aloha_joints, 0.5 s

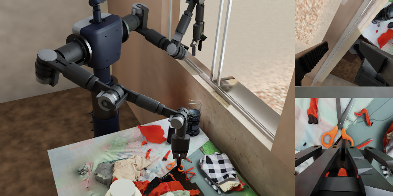R joints -21 99 81 -9 5 77 -110, 654 -174 23, 1 -1 -100, 86 52 0, 0. L joints 7 104 58 98 87 -146 -103, 420 418 361, 2 0 -100, 3 -100 0, 74. Camera 1221 -1292 1297, -47 68 -56, 82 57 0
[0.127, 1.816, 1.005, 1.707, 1.523, -2.545, -1.803, 0.99, -0.369, 1.731, 1.413, -0.153, 0.079, 1.352, -1.921, 0.00]

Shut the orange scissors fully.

[0.132, 1.818, 1.004, 1.710, 1.522, -2.545, -1.805, 0.99, -0.472, 1.696, 1.203, -0.512, 0.261, 1.584, -1.730, 0.38]
